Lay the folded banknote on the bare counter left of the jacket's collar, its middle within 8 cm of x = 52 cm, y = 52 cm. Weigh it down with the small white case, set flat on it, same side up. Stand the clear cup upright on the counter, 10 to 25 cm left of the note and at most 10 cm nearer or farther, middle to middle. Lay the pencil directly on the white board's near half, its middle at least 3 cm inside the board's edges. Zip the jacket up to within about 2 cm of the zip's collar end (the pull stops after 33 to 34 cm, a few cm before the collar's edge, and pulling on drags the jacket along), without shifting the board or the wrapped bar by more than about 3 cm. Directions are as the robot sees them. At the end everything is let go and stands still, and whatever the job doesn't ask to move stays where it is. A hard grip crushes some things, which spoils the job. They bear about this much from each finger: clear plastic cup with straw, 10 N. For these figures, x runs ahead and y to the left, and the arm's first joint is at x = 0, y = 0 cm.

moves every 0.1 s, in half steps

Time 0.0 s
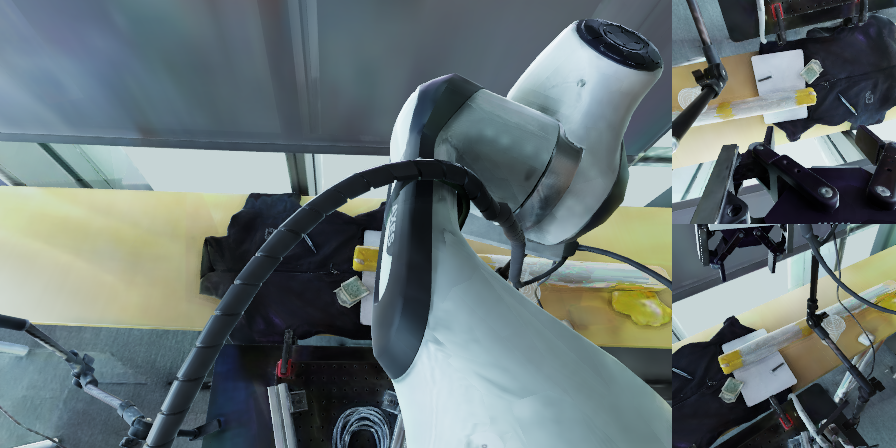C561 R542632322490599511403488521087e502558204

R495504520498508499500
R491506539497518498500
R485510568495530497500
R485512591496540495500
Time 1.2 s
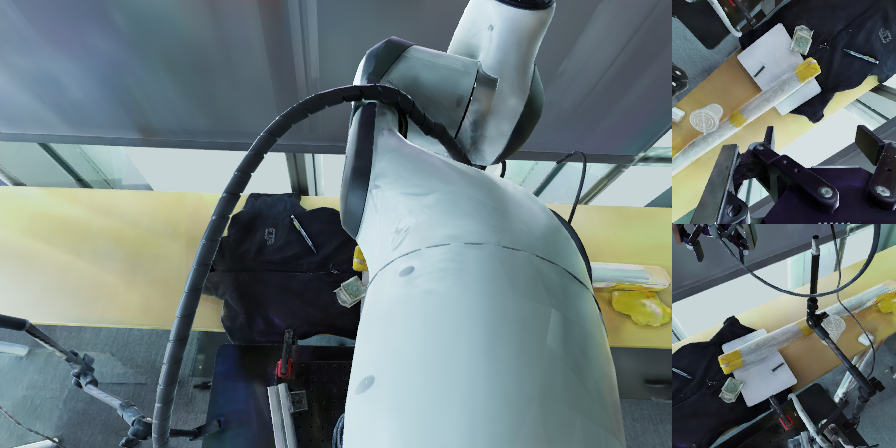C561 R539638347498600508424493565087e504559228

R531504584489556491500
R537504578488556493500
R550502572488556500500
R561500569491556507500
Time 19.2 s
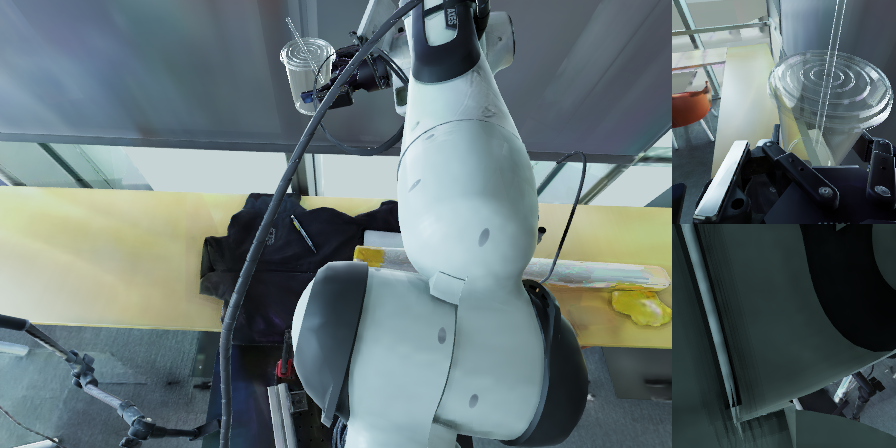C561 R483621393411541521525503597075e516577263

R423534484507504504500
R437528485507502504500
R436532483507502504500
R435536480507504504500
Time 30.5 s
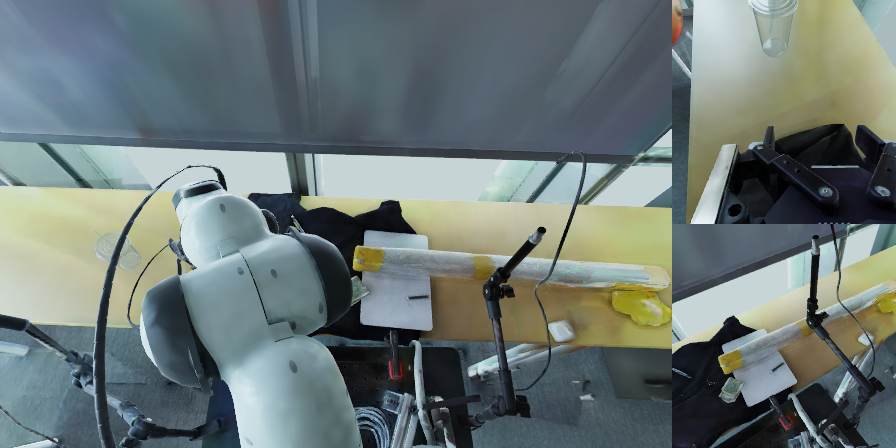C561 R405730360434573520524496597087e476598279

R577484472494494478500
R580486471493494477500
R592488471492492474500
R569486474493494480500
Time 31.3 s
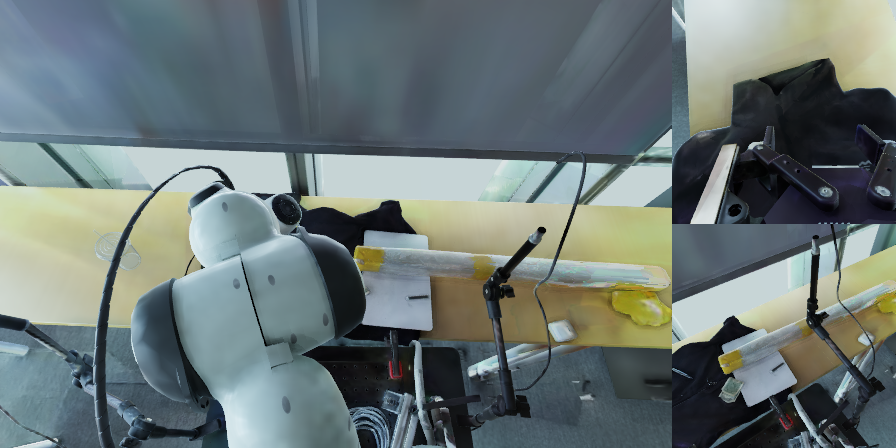C561 R430730359449585515520495598087e478590275

R566486472494492483500
R570488472493492480500
R582490472493492477500
R562488474494492483500
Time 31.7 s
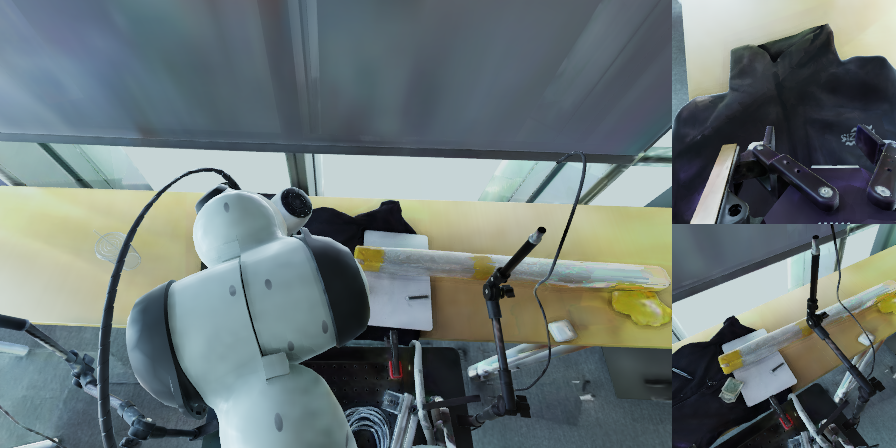C561 R442730358457589512518495598087e479588273

R562490474494492483500
R567494473493492480500
R581498474493492477500
R559496475495492481500
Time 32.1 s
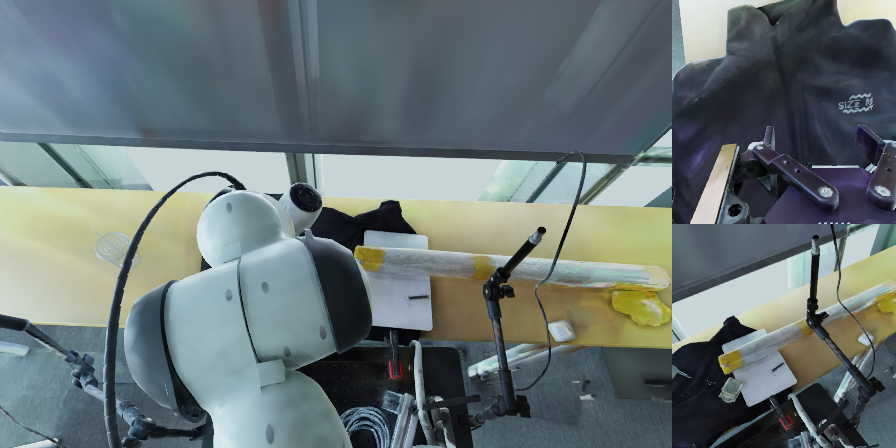C561 R453732357465593510516496599087e479587272

R561498476495492481478
R564502478493492480478
R576504478493492477480
R558502481494492483491
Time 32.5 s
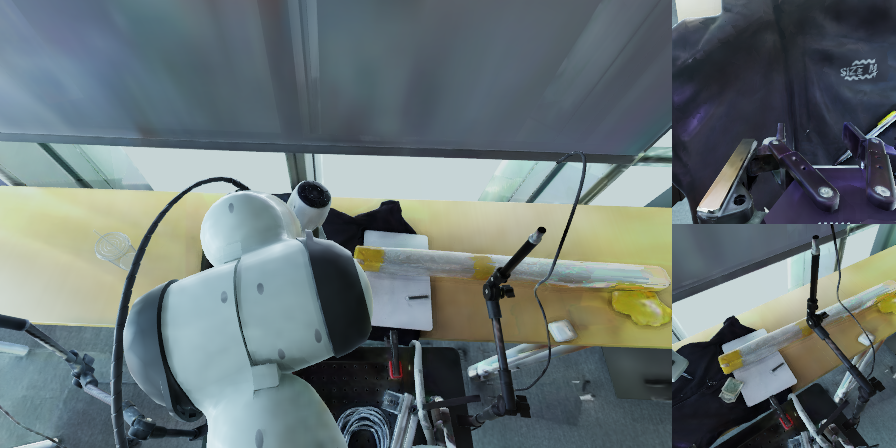C561 R465733356474596507513496599065e479587272

R560508482494492483500
R564514482493492480500
R576522482494492475500
R556520484493492480500
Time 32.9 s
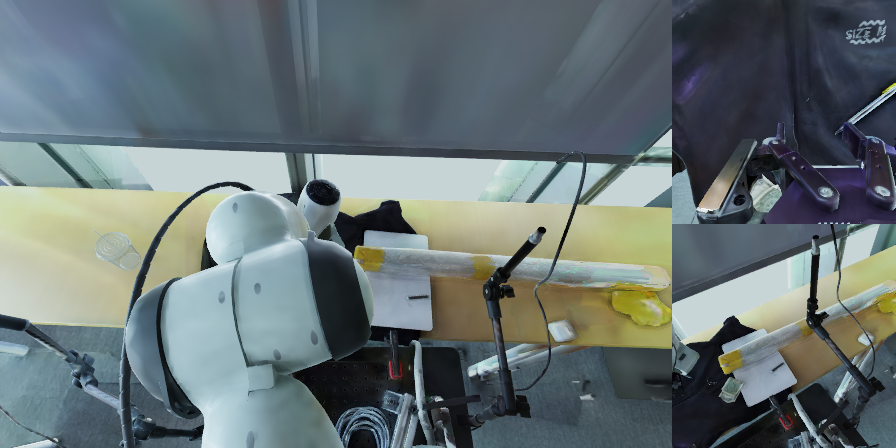C561 R476735355482598505511497599066e479587272

R555526486493492480500
R553526490495492481500
R555526491495492481500
R551524493495492481500
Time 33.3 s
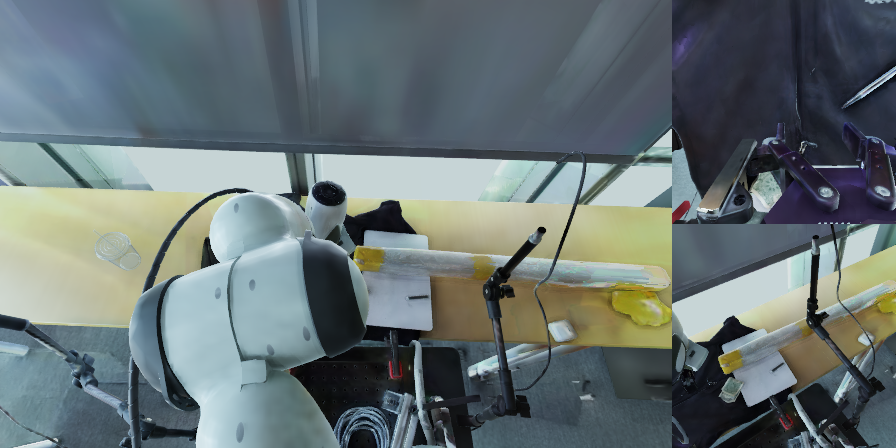C561 R486738354489599502509499600066e478589273

R537520496496494484500
R528518500497494486500e498512511
R520516502497494489500e499512509
R516514505499494490500
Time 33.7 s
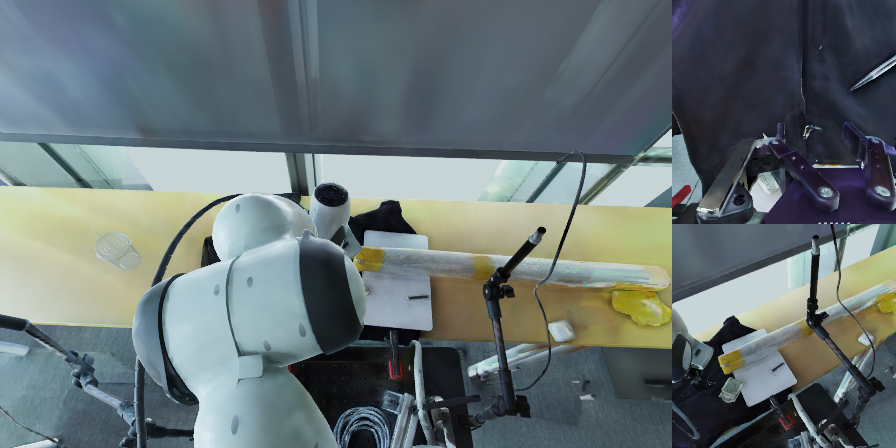C561 R491740352494600500508500600066e478590274

R516512507501494491500
R518512509501494491500
R517512510501494491500
R517512510501494491500
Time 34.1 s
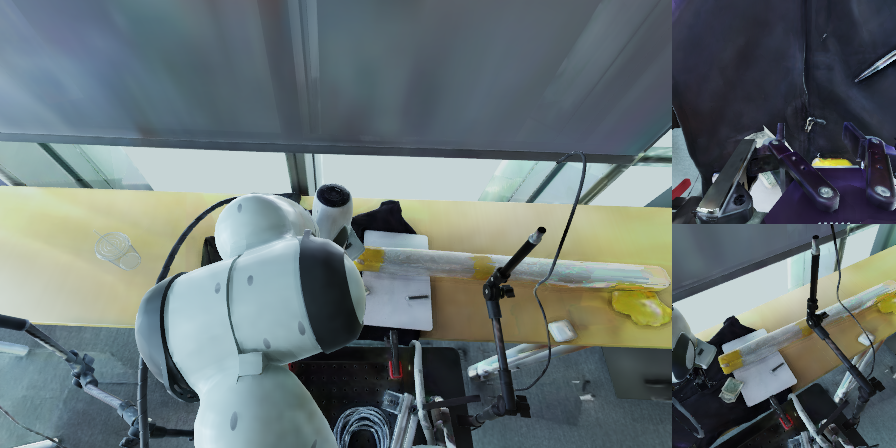C561 R494741351496600499508501600066e478591275

R512510512501494491500
R506508513502496492500
R501506514501496494500
R499506513501496494500
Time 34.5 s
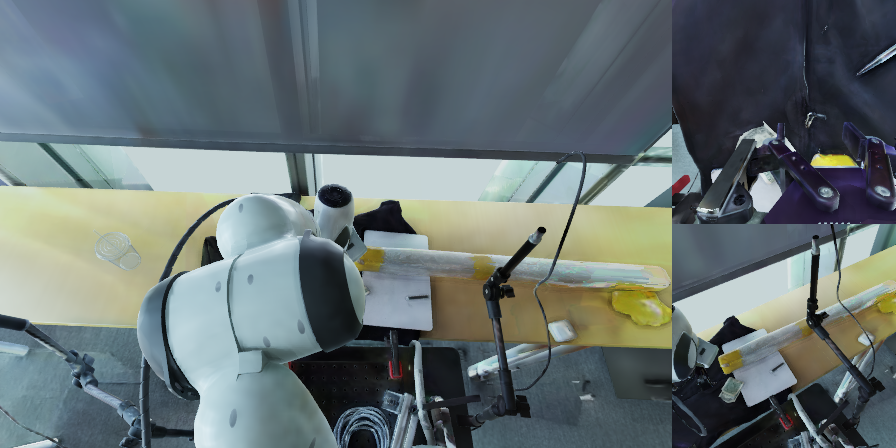C561 R495742352498600499508501600066e478591275

R497504512501496494500
R497504512501494494500
R497504510502496497500
R496504507
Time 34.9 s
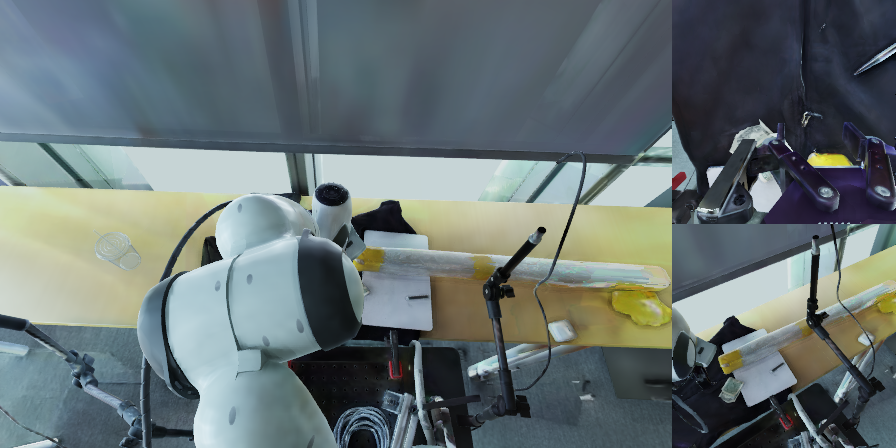C561 R496742353500600499506501600066e477592275

R495504504
R496502502
R497500501
hold
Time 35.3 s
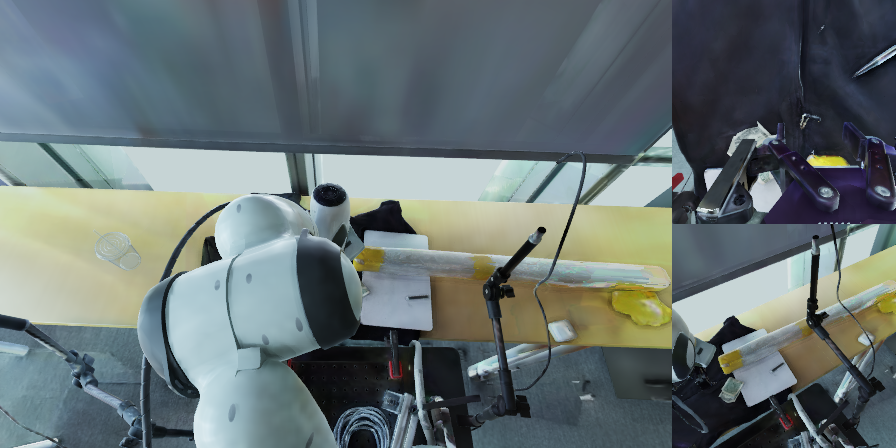C561 R495742353500600500506500600066e477593276

hold
hold
R497512505500500500478
R494526510500500500478
R496538511500500500480
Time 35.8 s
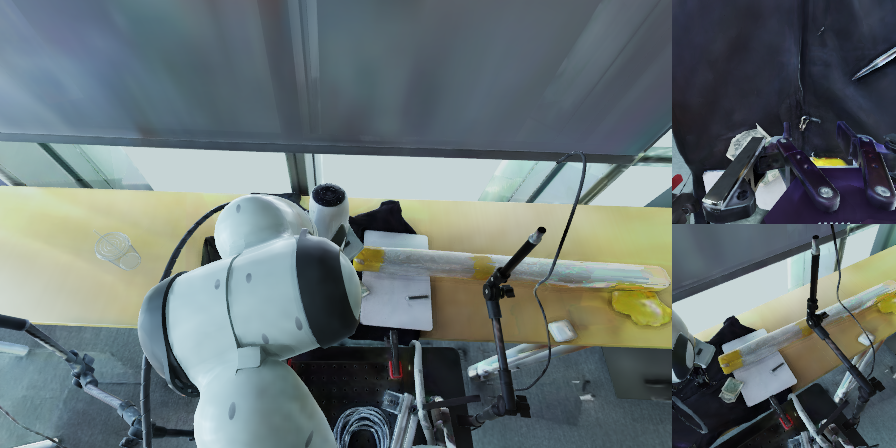C561 R494743354500600500505500600049e477593276

R498548511500500500490
R502550508
R503548507
R501540505
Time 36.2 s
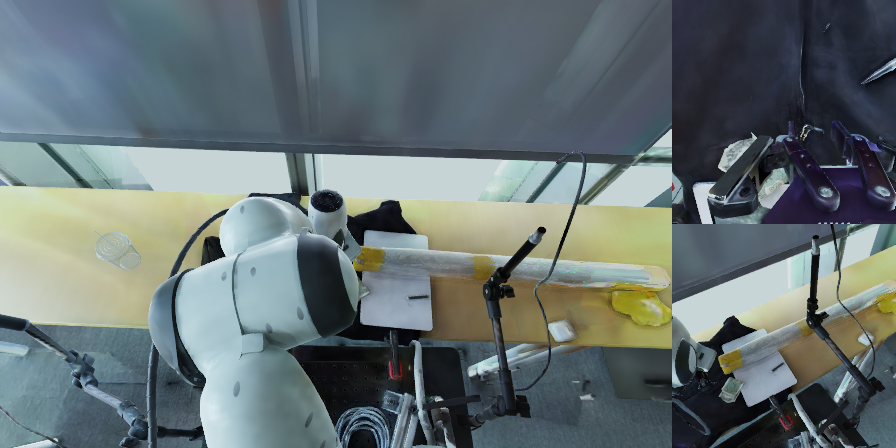C561 R495750354501600499505501600044e477598279

R500534507
R499526506
R497522505
R498516503
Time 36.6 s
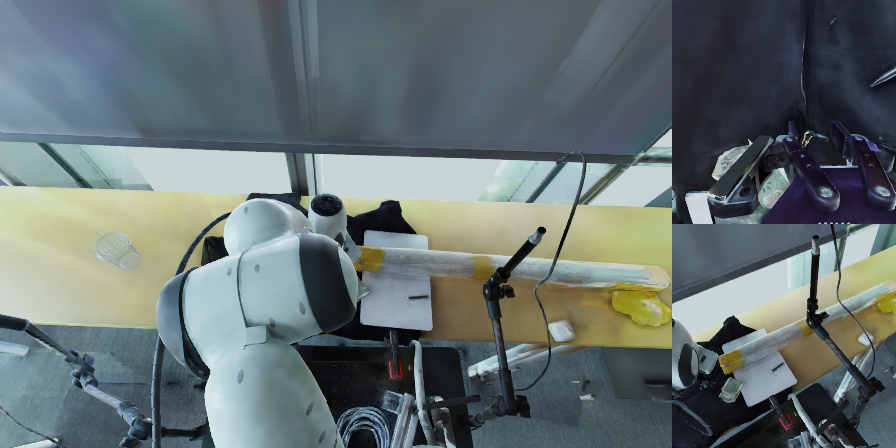C561 R495754354502600499505501600044e477601281

R499510502
R499506502
R499504502
R497504501502502504460
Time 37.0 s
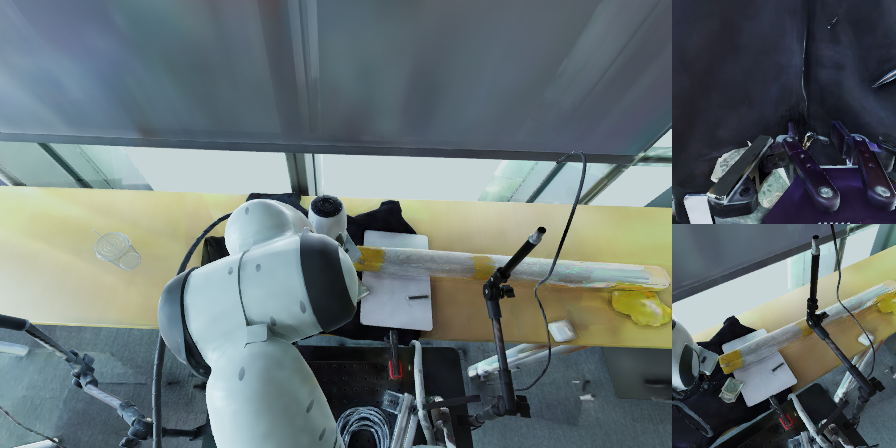C561 R495755354502600499505501600042e477601281

R497504501502502504460
R498504499501500503460
R500502500501500503469
R478502501501498503477
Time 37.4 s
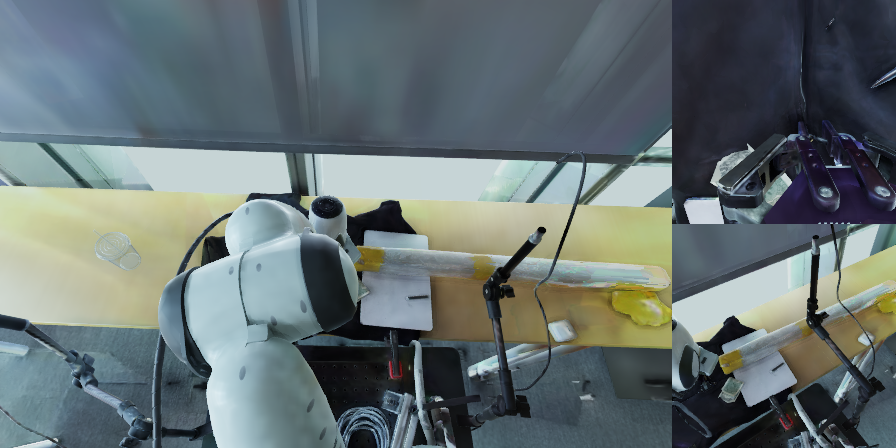C561 R494755354501600500506500600023e476602281

R455500501501498503477
R427500501499498502477
R406498502
R417496502
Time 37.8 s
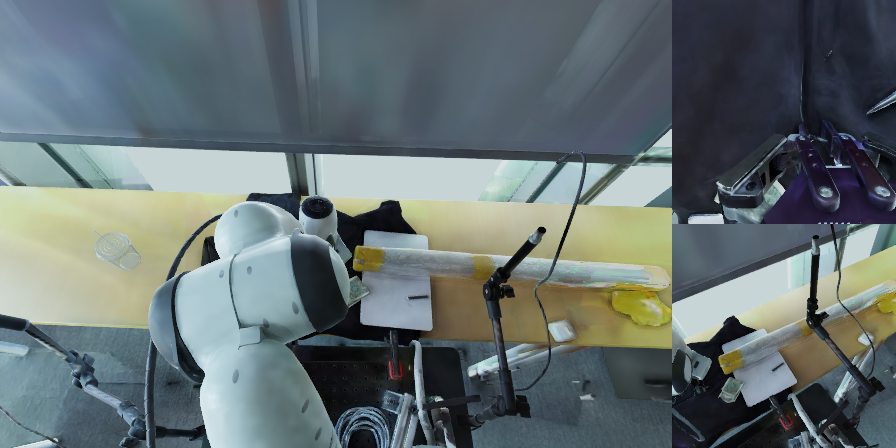C561 R486755354500600500506500600023e474602280

R413496502
R413498502
R416498501
R410498502
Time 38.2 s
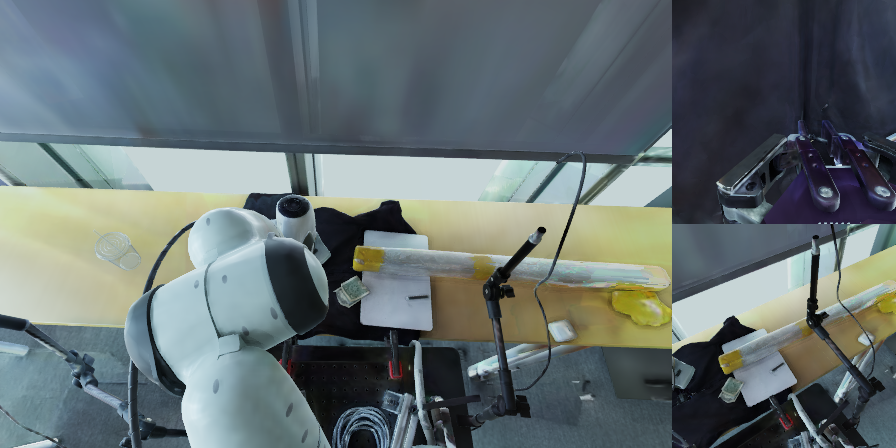C561 R473754355499600501506499600023e468602278

R407500503
R413500502
R410500502
R410500502
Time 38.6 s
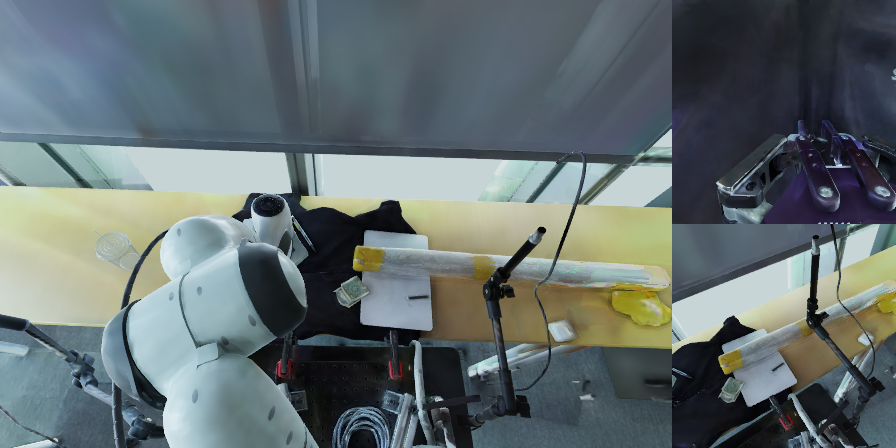C561 R458753355497600501506499600023e462603276

R416500501499500495490
R415500503497500493490
R413500502497498493490
R417502502497498493490
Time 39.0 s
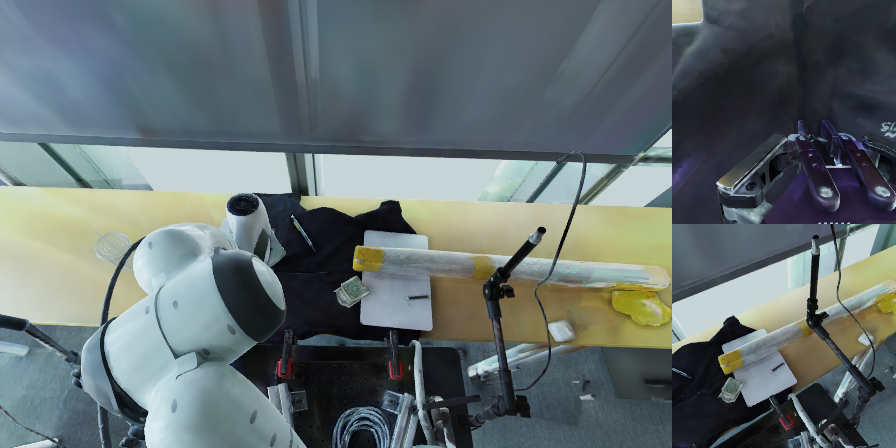C561 R444753356497600501506499600023e457605273

R416502501497498493490
R416502501497498493490
R418502500498498492490
R416502501498498492490
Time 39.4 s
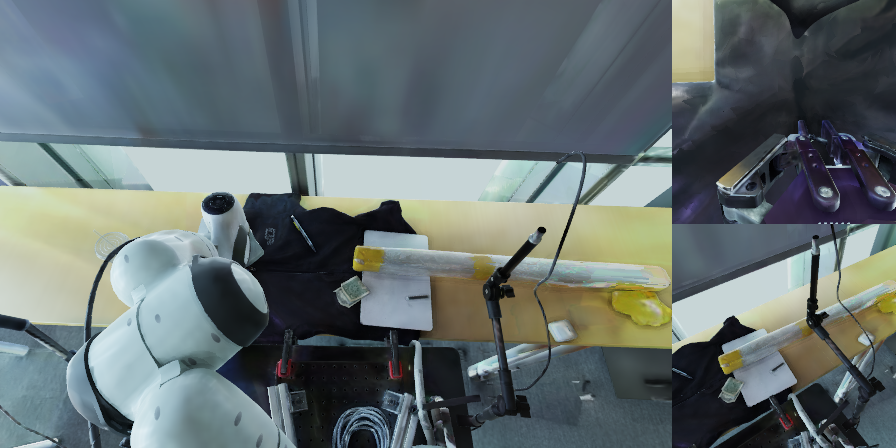C561 R431752356496600501506499600023e452608271

R420502501496498491490
R427504501496498491490
R444504499498498492490
R456506499498498492490
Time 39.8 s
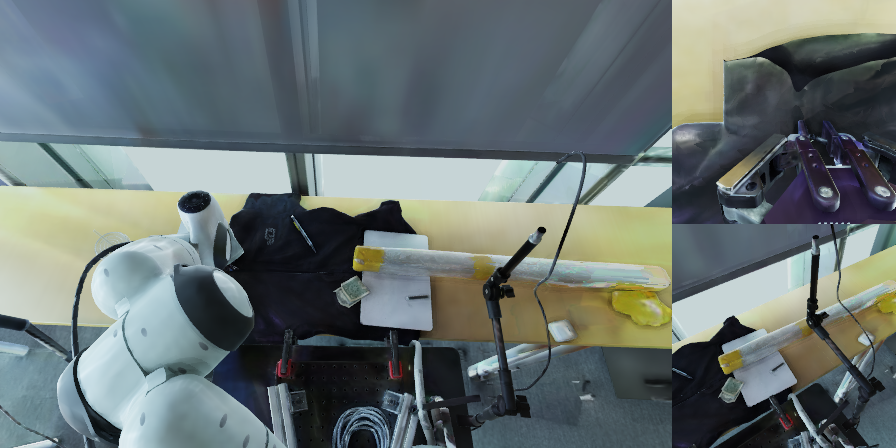C561 R419751357496600501506499600023e448611270

R466506498498498492490
R472504500498498492490
R478504498498498492490
R482502499498498492490
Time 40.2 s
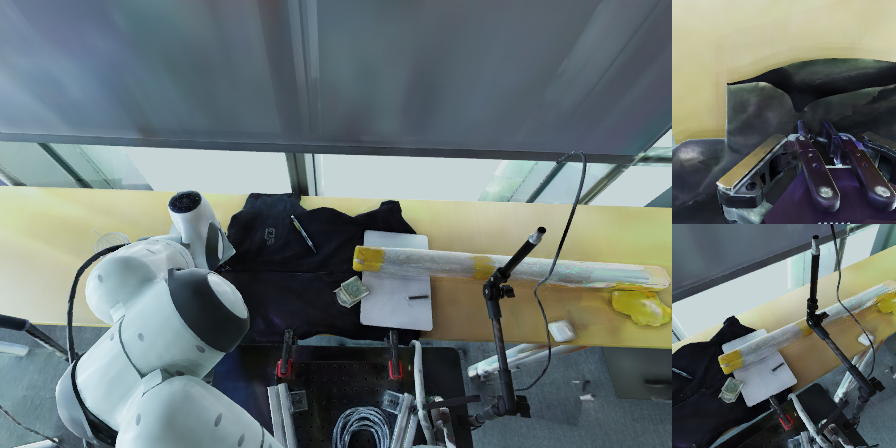C561 R414752357496600501506499600023e446613269

R487502499496498491490
R487502499496498491490
R487502499499500490490
R491502499499500490490
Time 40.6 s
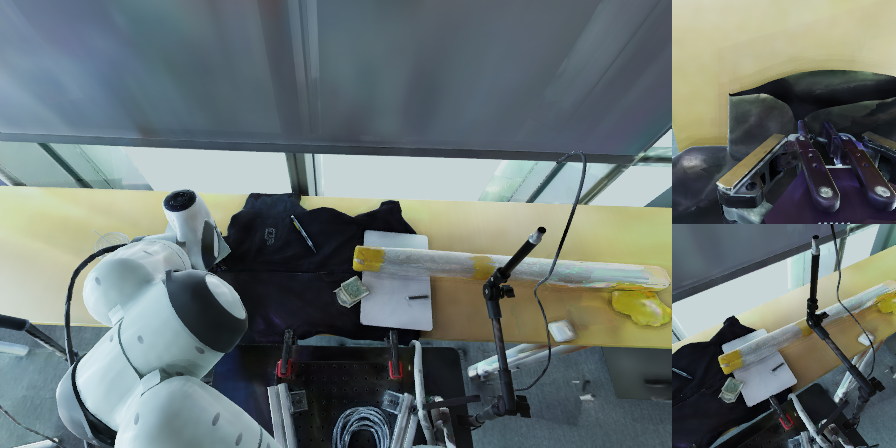C561 R411752357496600500506500600023e446614269

R497502498499500490490
R499502497499500490490
R501502498498500492490
R504502498500498493490
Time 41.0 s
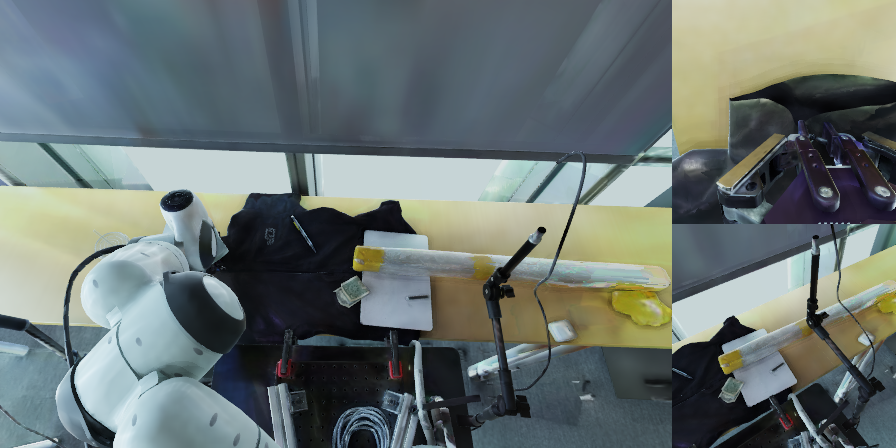C561 R411752357497600500506500600023e445614269

R501502498500498493521
R501502498500498493521
R501502498500498493521
R503500499500500493514
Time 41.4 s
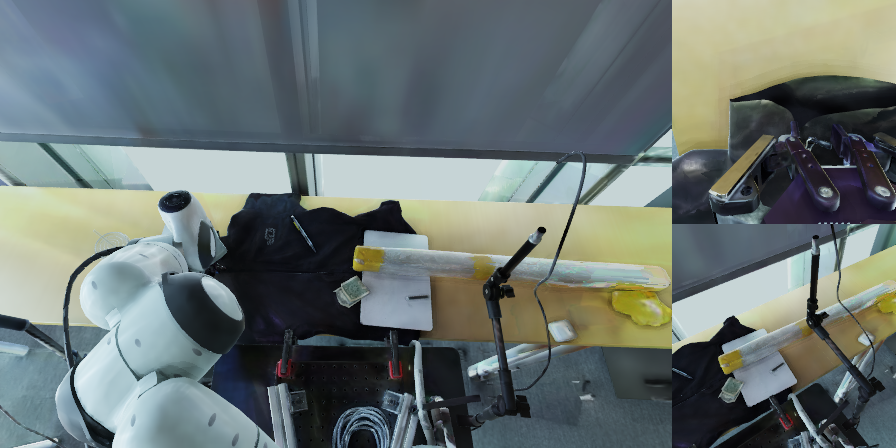C561 R410752357498600500505500600042e445615269

R504498500499502495505
R504496500
R504496500
R503496499
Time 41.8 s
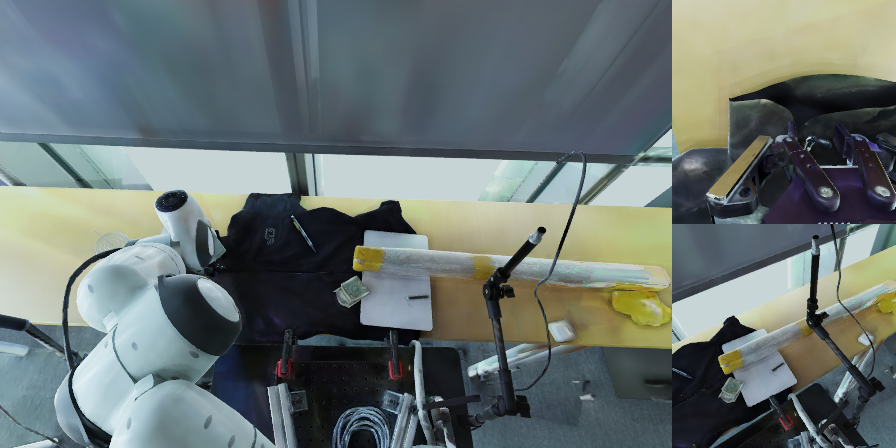C561 R411752357500600500506500600044e444615268

hold
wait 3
R499474497
R499448497
R517424494500490500534
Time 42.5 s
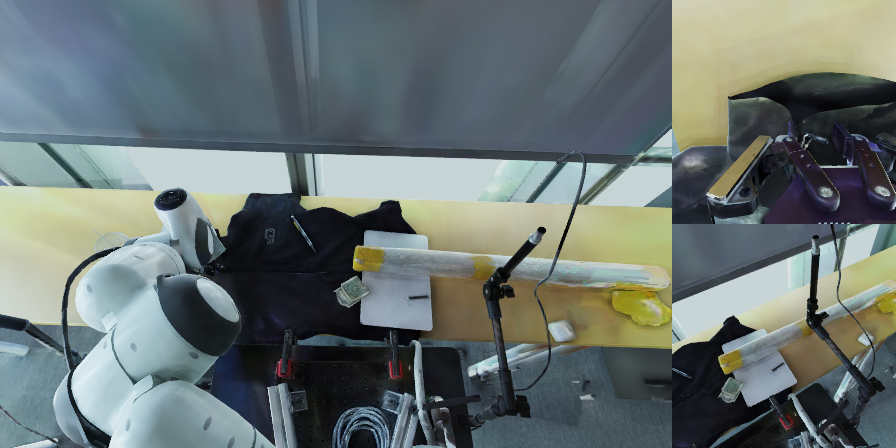C561 R411750358501600500505500600045e444614268

R533408487499480502534
R560424473499466502532
R582444460498454503522
R595466454497446505513
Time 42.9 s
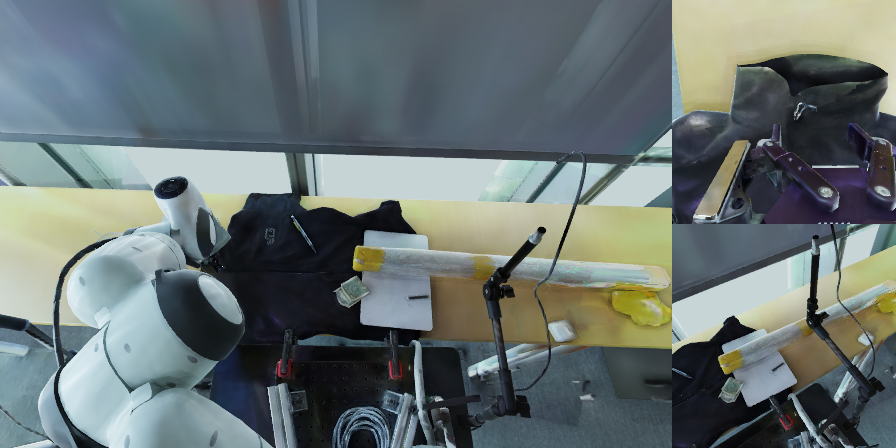C561 R418741358502600500491500600076e447606267

R601480455499442506500
R597484455500440507500
R594484456502440508500
R589480455502438508500
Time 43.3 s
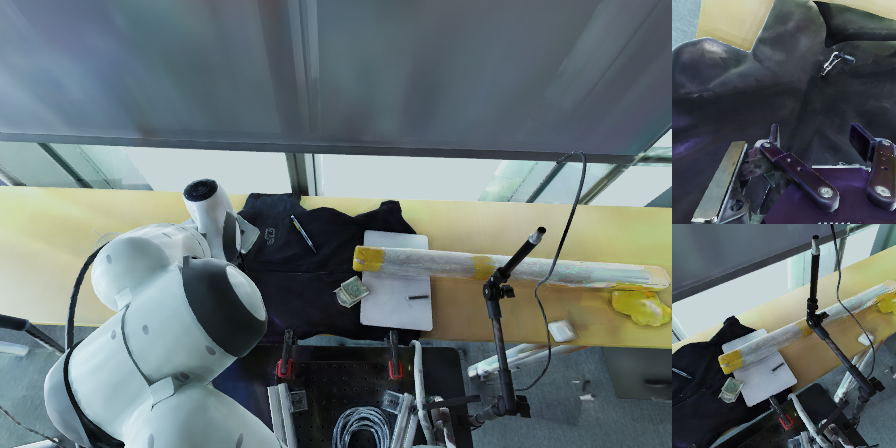C561 R433741355501600499465501594078e454599268

R588478454502438508500
R588476454502438508500
R587476456502438508500
R587476456505438508500
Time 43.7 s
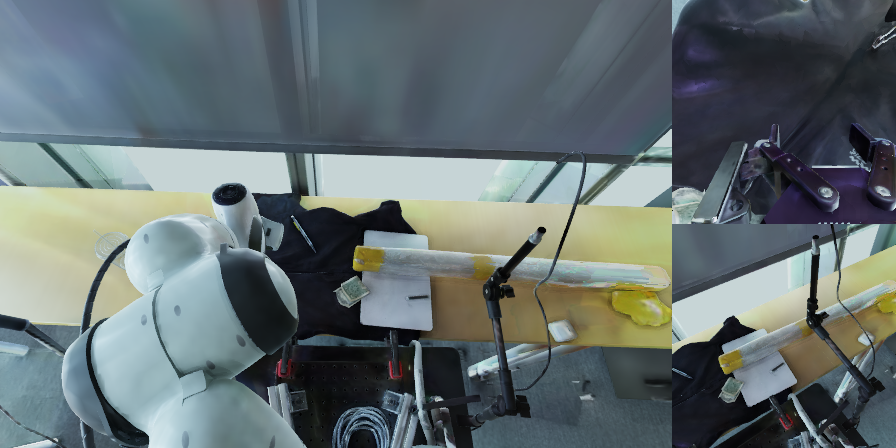C561 R446740351499600499440501580078e463593270

R587476459505438508500
R586476458505438508500
R587476459505438508500
R586476461505438508500
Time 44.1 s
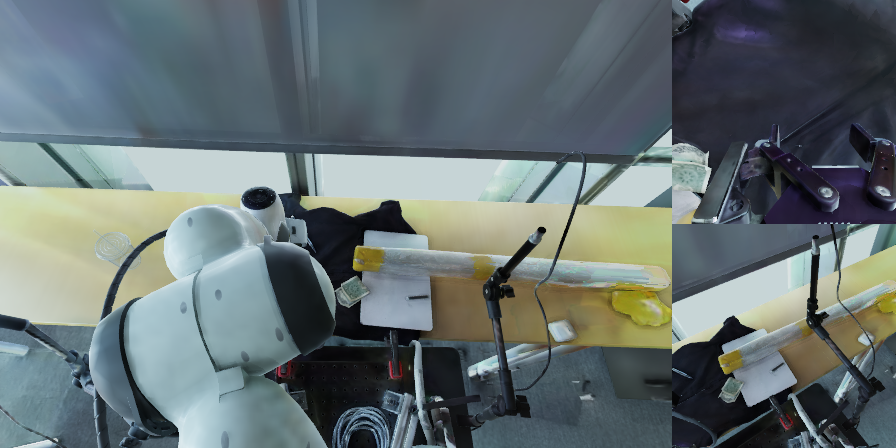C561 R460739348498600498420499560078e472589271

R586476461506438506500
R586476461506438506500
R585476462506438506500
R584476461506438506500
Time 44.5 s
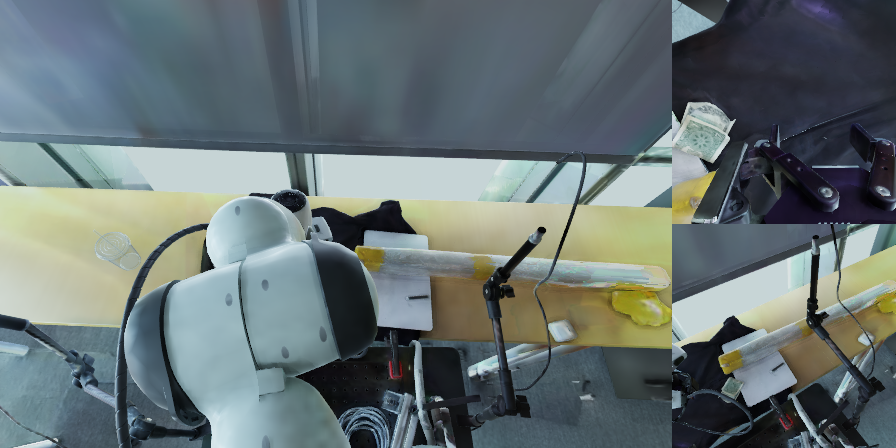C561 R474738344497600497407498536078e481585271

R584476464506438506500
R583480466506438506500
R582482468508438507500
R583486470509438505500
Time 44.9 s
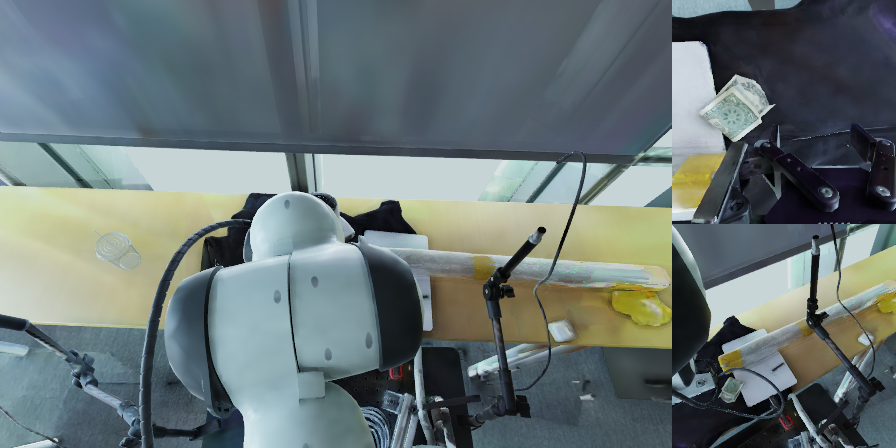C561 R487738341495600495400496508078e490583271

R582490472509438505500
R583496475507438504500
R576498478507440504500
R553496485507454504500
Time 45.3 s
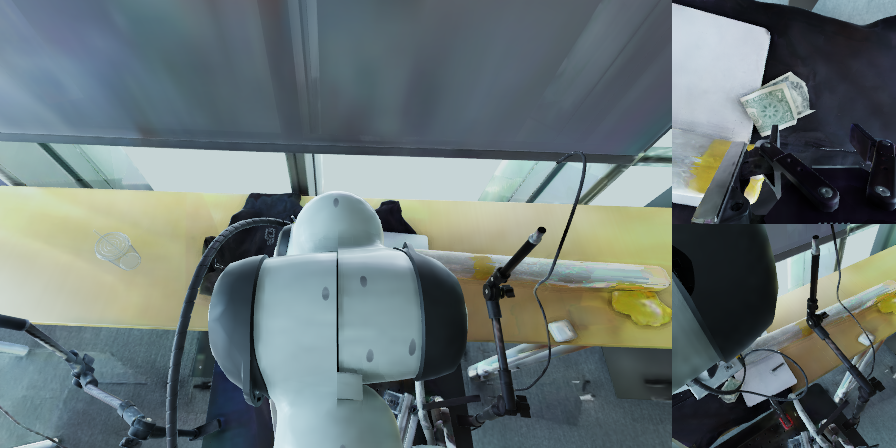C561 R501739338495600494402494481078e499582271

R542500488507460504500
R533502492507462504500
R528504491508464502500
R527506493508470502500
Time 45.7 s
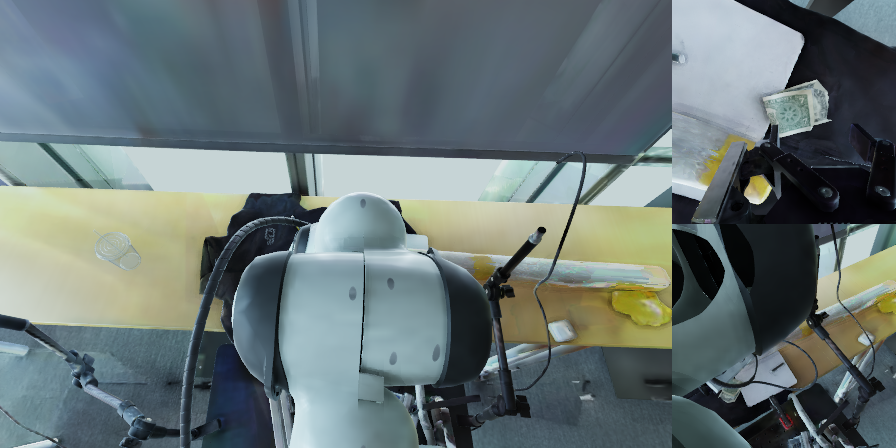C561 R507739337494600494406493467078e503582271

R522506494508476502500
R516508496506478501500
R515508498506480501500
R514508499506480501500
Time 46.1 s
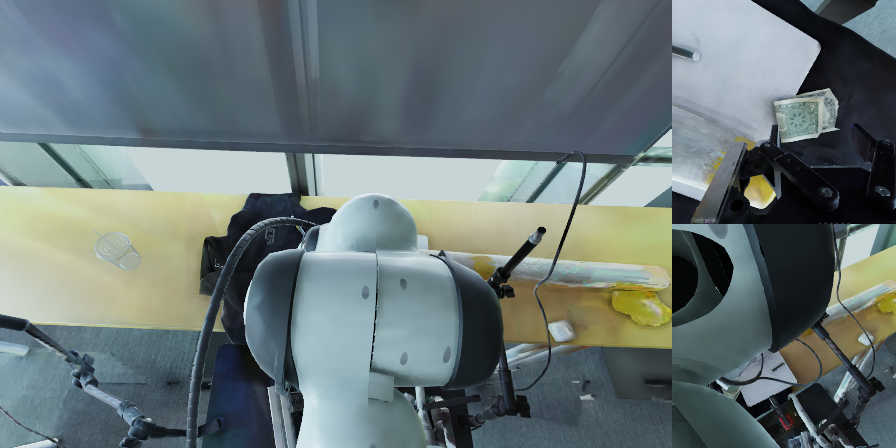C561 R511740336495600494409492459078e506583271

R513508501508480502500
R515508502508480502500
R510506503508484502500
R504504505506488501500
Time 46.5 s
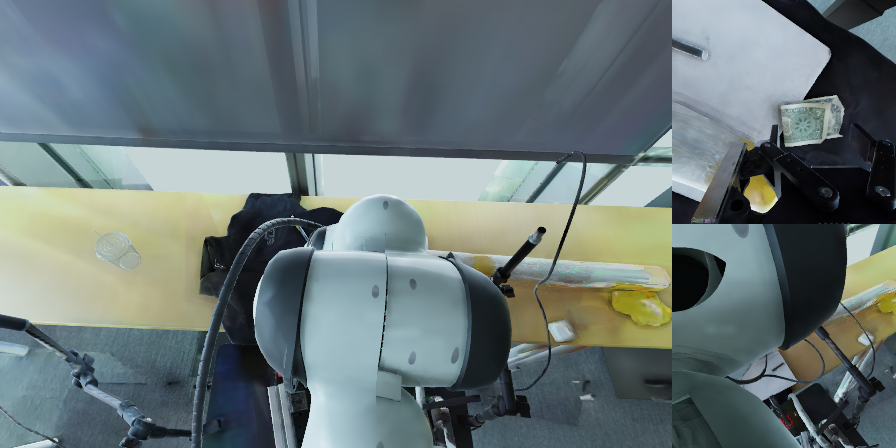C561 R513741335494600493411492455078e507583271

R500504507506490501500
R498502508506492501500
R498502508506492501500
R498502508506492501500
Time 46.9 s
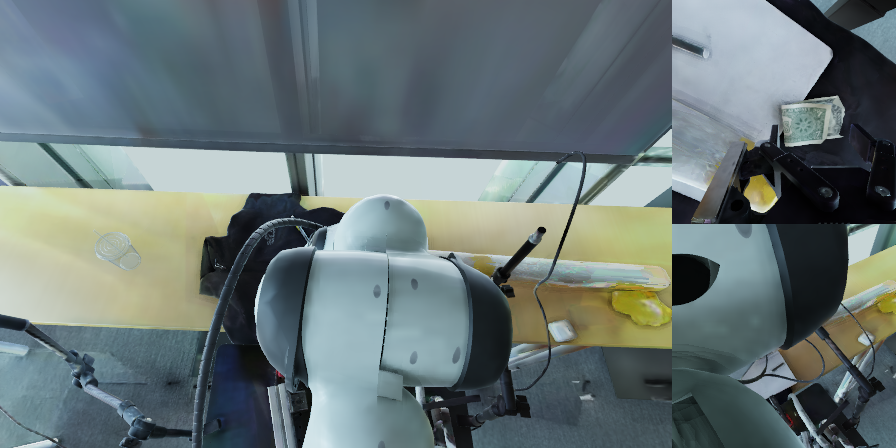C561 R513741335494600494412492453078e508583271

R499502506506494501500
hold
hold
R500500496
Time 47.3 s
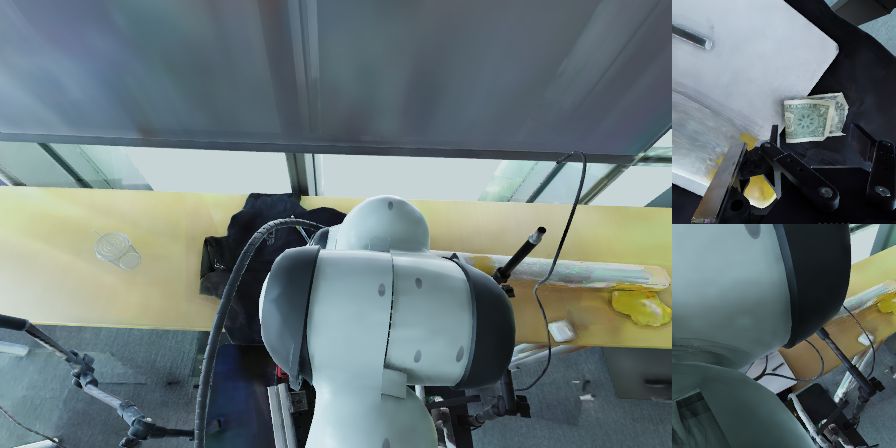C561 R513741336494600496413493451078e508584271

R499498495
R498498496
R498496496
R499496497
R499496497
R498496499
R501508503492500498500
R500518507484500495500
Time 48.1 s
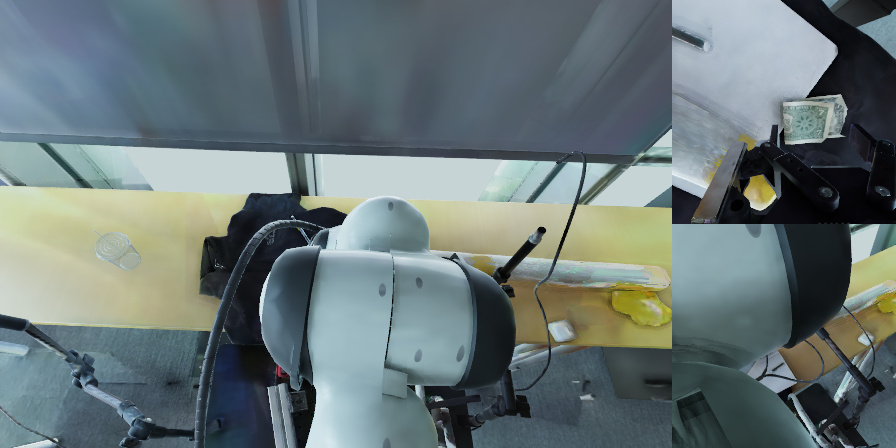C561 R513742336494600495413492450078e508584272

R500532507484500495500
R501544510489502496500
R503540511491502495500
R505542508493504496500
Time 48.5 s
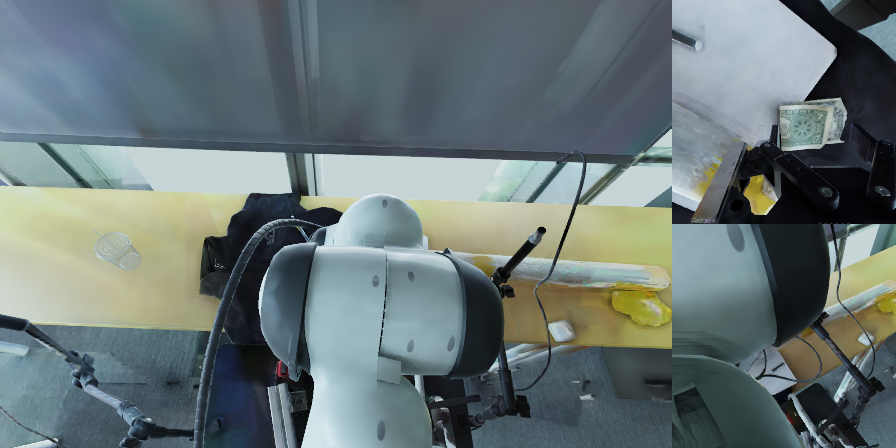C561 R512745335494599492414490450078e508586274

R507540509493504496500
R506534510496504495500
R506532510496504495500
R506532510498502496500
